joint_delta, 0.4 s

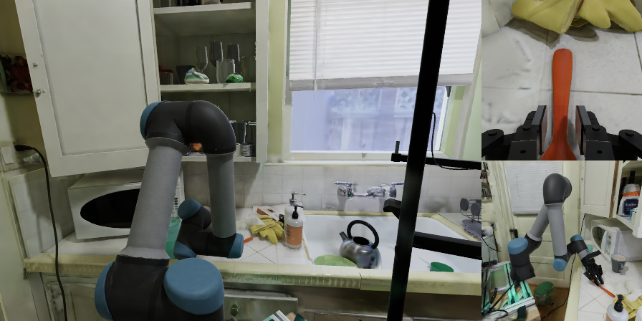R joints -225 -57 141 -213 -117 28, 360 -325 31, 8 -71 -70, -99 -13 2, 24. Camera -412 160 573, 81 -55 -22, -56 -83 -2

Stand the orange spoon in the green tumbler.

R499511497488500497501
